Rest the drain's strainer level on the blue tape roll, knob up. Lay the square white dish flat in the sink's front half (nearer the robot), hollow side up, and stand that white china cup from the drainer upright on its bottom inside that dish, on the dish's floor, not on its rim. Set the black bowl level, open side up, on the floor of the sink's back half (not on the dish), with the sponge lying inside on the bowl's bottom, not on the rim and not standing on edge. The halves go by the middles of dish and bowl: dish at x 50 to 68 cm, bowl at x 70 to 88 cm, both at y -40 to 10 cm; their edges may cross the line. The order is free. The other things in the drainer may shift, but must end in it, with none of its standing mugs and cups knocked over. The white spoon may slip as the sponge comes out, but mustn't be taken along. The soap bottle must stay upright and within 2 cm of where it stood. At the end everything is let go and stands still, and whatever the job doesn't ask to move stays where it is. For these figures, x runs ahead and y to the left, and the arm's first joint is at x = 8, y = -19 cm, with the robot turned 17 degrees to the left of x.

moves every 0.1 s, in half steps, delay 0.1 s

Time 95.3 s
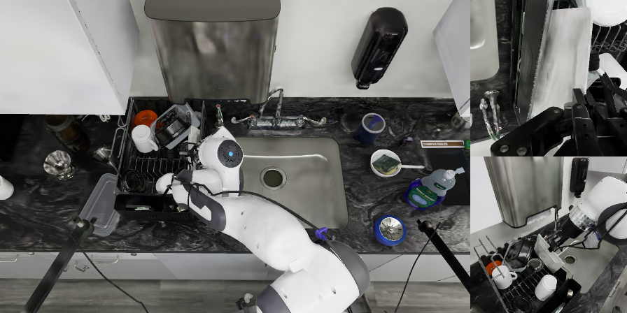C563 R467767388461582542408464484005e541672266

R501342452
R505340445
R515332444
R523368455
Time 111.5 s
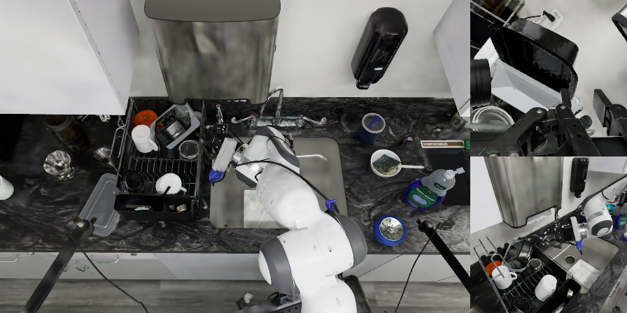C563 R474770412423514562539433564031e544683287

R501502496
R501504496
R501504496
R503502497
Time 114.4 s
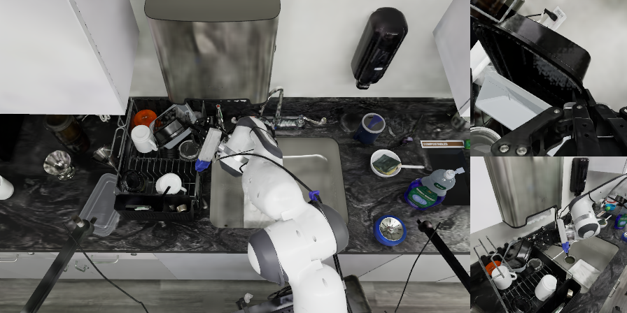C563 R462772421423515561538433564005e539691294

R503502503500500500495
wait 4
R506484486
R509468472
R515446458
R521426441
R530406424
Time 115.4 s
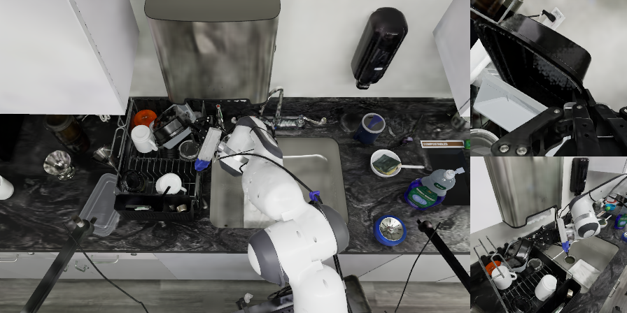C563 R462770421423515562538433564005e539689293

R537394409
R543390400
R546390395
R538420410
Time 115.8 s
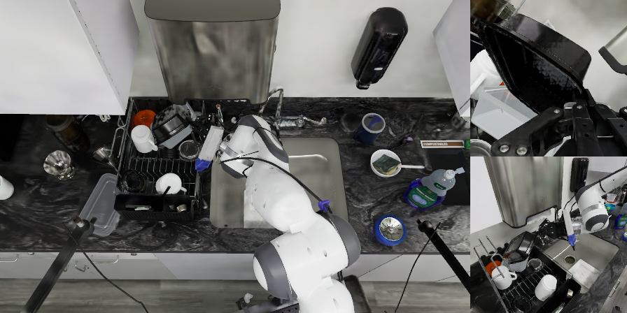C563 R465757415424514563540433563005e542682284

R530450427
R521478444
R515494455499494499495
R510500468
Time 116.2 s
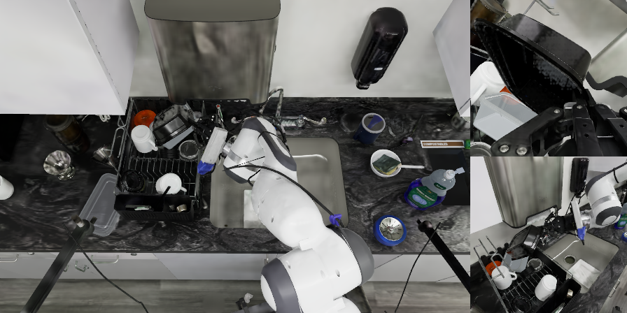C563 R468749408424514563540433563005e544676276

R506498477
R500494486
R499494493
R497494500
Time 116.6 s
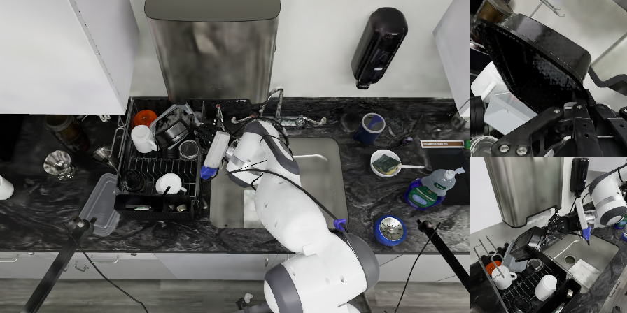C563 R469750405423516562538433564005e546674273

R499498504
R499500504
R500500506
R499502504
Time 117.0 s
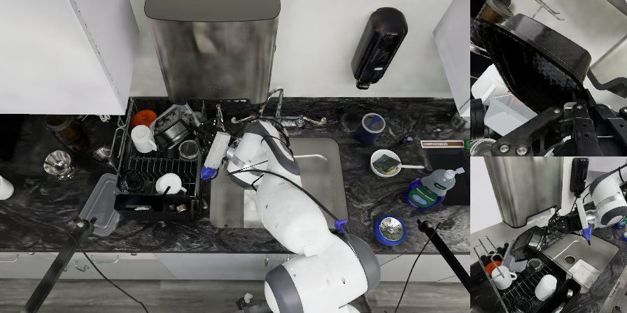C563 R469749404423515562538433564005e546674273

R499502504
R499502504
R499502504
R499502504
R499502504
R499502504
R499502504
R499502504
R499502504
R499502504
R499502504
R499500504
R499500504
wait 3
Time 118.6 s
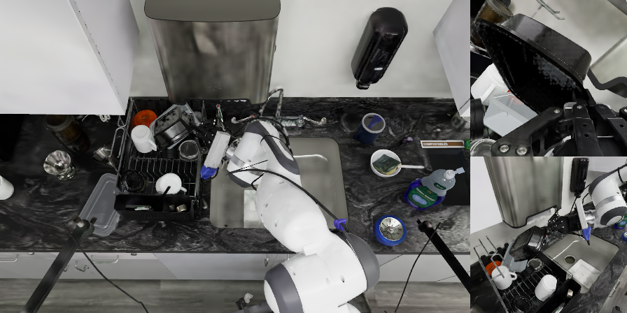C563 R469749405423514562538434564005e546674273

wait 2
R528490489491506506495
R556482480481512512495
R571478473477514517495
R590470461473516518495
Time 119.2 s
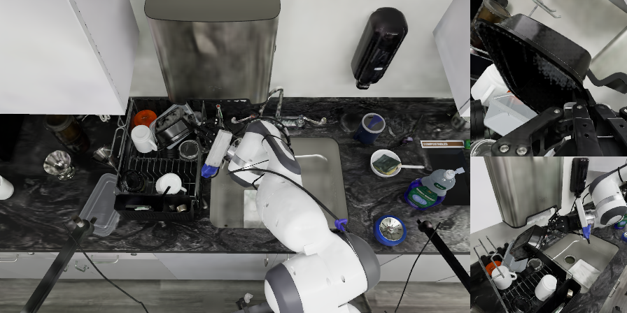C563 R471749405423514563542438566005e546674273

R598464449471518519495
R591466445473516518495
R596472441470518521495
R599480438466518522495
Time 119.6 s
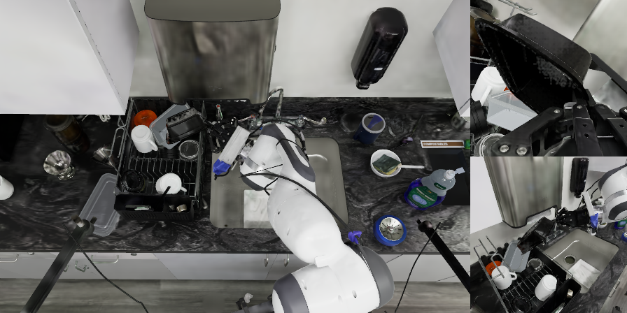C563 R483745403427514567554452569005e550671266

R580488445471516516495
R580498448469516519495
R581506449464518521495
R584520452460520525495
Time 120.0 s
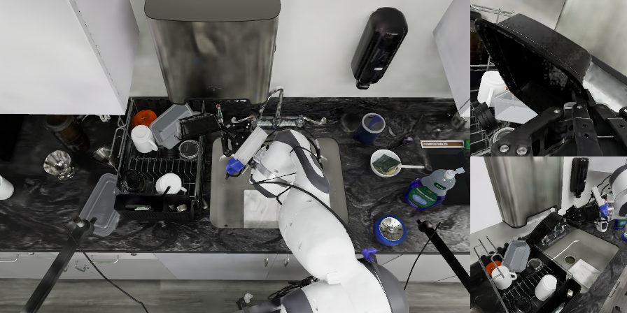C563 R494743399431516570564469570005e553668259

R587528455457524528495
R584536458457524528495
R580542459457524528495
R577542462456524529495
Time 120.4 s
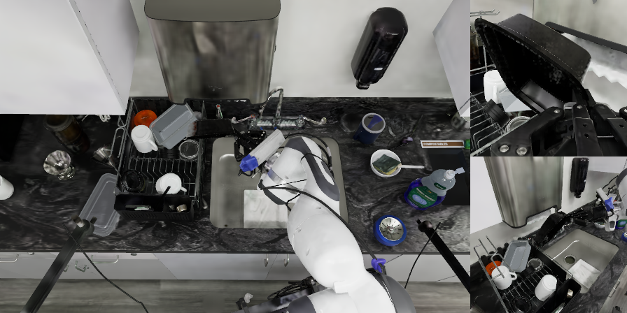C563 R505748396436521574574493566005e554667255

R576542463456524529495
R577542465457524530495
R577540465458524529495
R577540465458524529495
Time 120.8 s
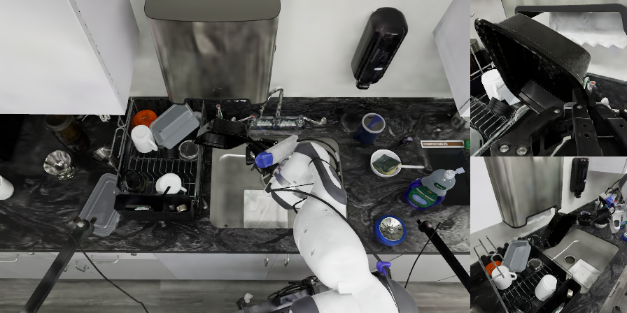C563 R515756394441527576581519556005e556667254

R577540465457524528495
R574540464457524528495
R573540466458524529495
R568544467457524530495
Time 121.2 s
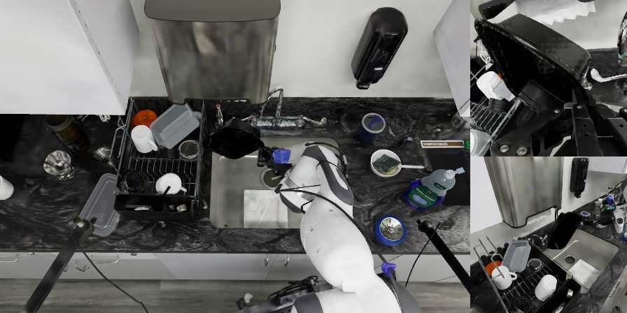C563 R525763392445534576581542540005e557667255

R566550470457524530495
R556560474456524529495
R548568481457526528495
R537578486457524528495
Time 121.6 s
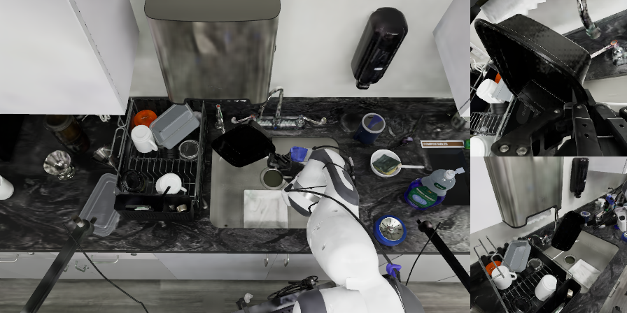C563 R533769389447541574576561521005e558667256

R531586492457524528495
R524592496454524528495
R518596505456524529495
R514596512457524528495
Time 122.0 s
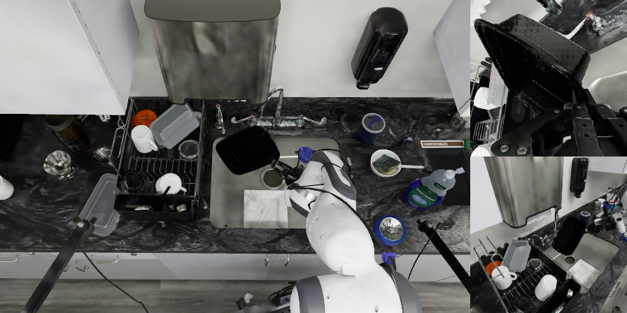C563 R536781387448548571566575498005e557669262

R510600516457524528495
R508600517457524528495
R507600519457524528495
R504600518458524529495
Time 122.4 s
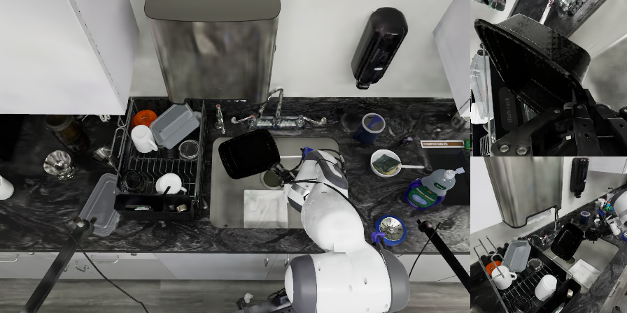C563 R537796388449555566552581473005e556673272

R503600517458522529495
R501600518460522530495
R498598518460522530495
R498598518460522530495
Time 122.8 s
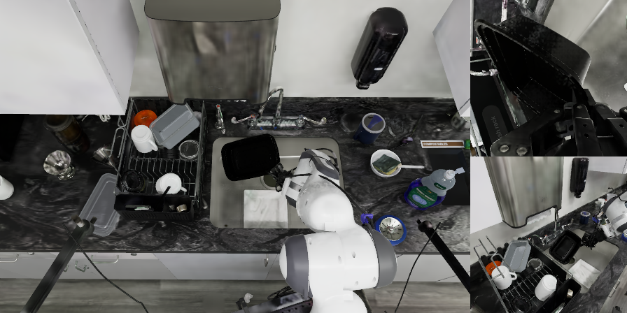C563 R537812390448561559533579448005e555680285

R498598518460522530495
R497598520464520529495
R498600521467518526495
R500584520476514521495
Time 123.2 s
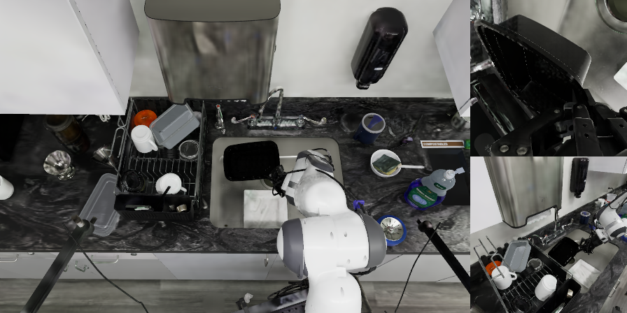C563 R537825391445564554518571432005e555687294

R500586520480510517495
R500584520484508515495
R500580520486508514495
R500566517488506511495
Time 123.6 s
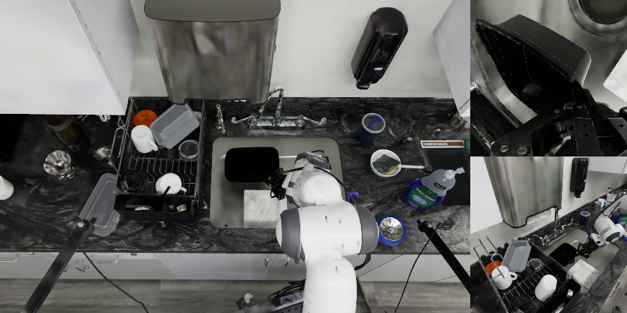C563 R537839393443565550506564423005e556697303

R500556517491504508495
R500544514494502506495e528540526
R498536513496502504495e531534520
R501530510
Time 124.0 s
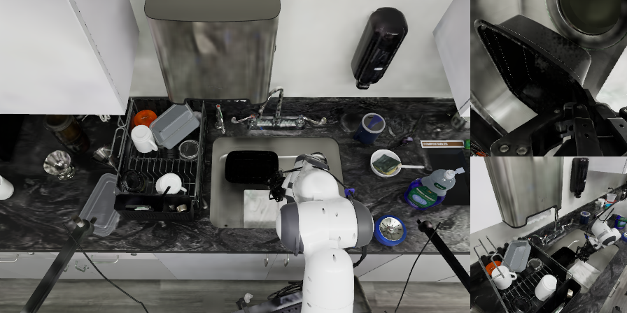C563 R536847394442565548502561421005e557704307

R506526509496502501495
R507524507
R504520504
R503520503
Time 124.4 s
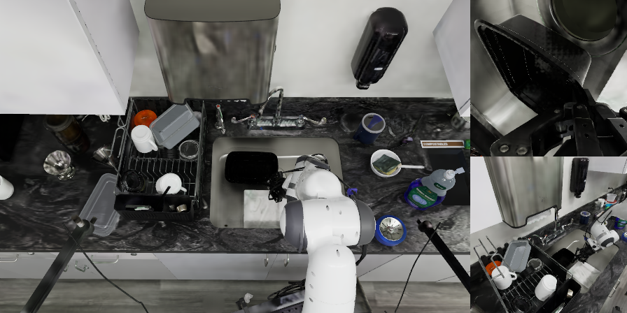C563 R536851395441564548500560420005e560707310

R504520501
R504516501e524512505
R504510501e524508502
R507504502
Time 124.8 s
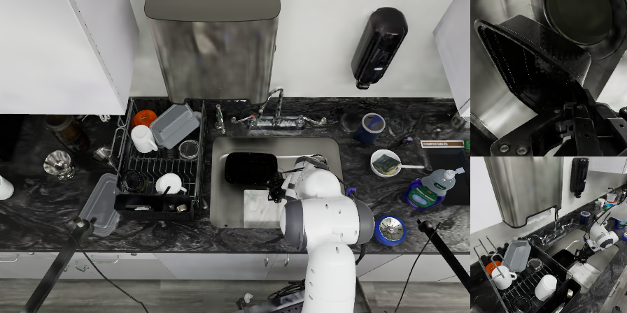C563 R536854395440564548499559419005e560709311

R510502502
R508502500503498494495
R504502499503498494495
R503502497
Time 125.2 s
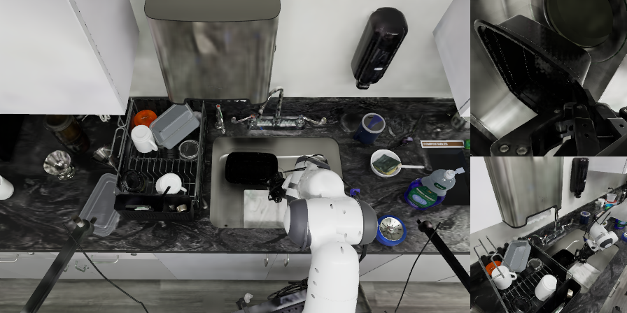C563 R536854396440564548499559420005e562710311

R501502496
R501502496
R501502496
R501502496
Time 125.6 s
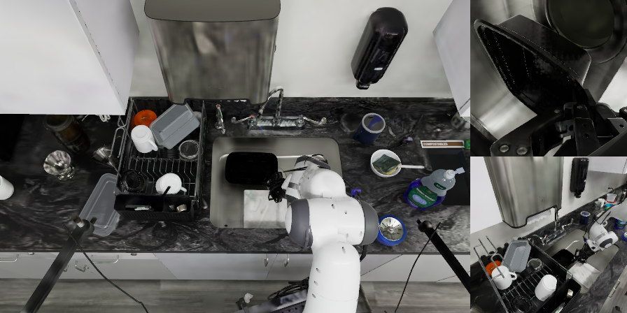C563 R536854396441565548500560420005e563710311

R501502496
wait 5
R500510497499500501521
R500520497499500501521
R503496486499500501522
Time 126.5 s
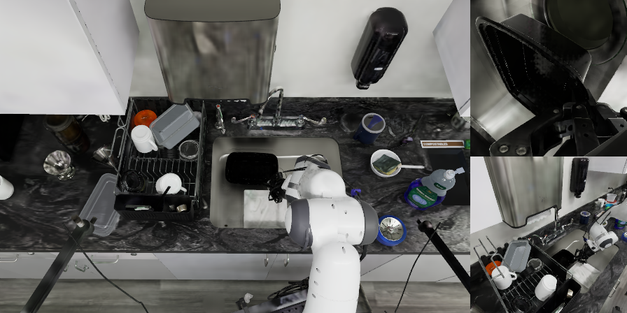C563 R537855395441565548501560420011e563710311

R503466480501500501512
R507440482506494497500
R512420483511486495500e512434461
R513412490517476486500e509432458
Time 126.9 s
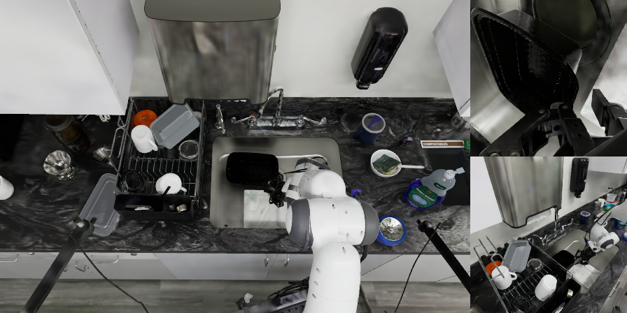C563 R537855392442567547504560420028e563709310

R513412493522466482500
R509418494524462479500
R506424494526458478500
R506428494526458478500
